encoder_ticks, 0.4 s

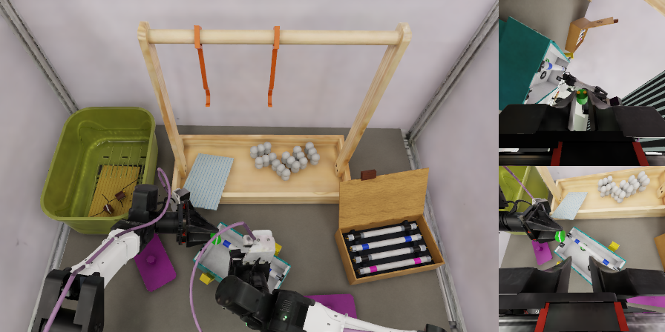R joints 70 84 66 -26 50 48, 238 9 212, 86 18 -47, 10 -98 -19, 38. L joints -9 99 55 -3 69 -70, 315 87 175, 10 -96 -26, 45 -19 87, 23. Camera 4 -2 1050, 50 0 -86, 1 -100 1
2848,2999,2801,1753,2617,2592,38,1951,3171,2676,2018,2832,1252,23

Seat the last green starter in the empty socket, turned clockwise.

2855,3051,2834,1879,2631,2472,39,1929,3164,2560,2401,2803,919,0
